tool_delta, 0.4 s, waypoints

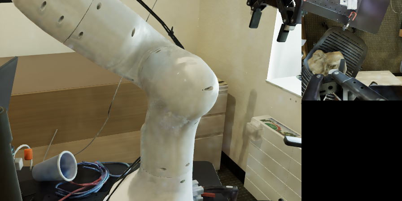R 255 118 687, -13 98 13, -38 -17 91, 88. Camera 563, 0 37 93, 100 0 0

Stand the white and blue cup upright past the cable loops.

R536601479511507431500
